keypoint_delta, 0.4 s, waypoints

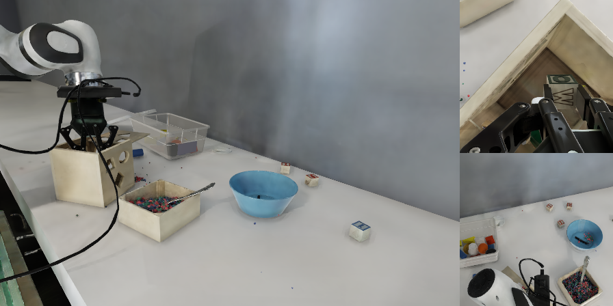R -344 264 669, 14 95 -29, -87 -2 -50, 29. Camera 362, 1 32 95, 100 -5 0

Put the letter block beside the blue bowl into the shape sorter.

R503528493481496479531499509
